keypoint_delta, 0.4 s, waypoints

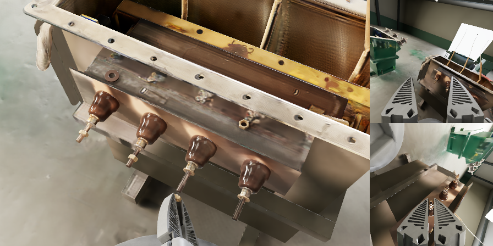R -18 663 193, -12 49 86, -63 -71 32, 15. L -289 457 135, 9 37 92, 95 -32 4, 119. Camera 1433, 0 88 47, 100 0 0

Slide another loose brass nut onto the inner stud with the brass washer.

R502503504497499501503505499
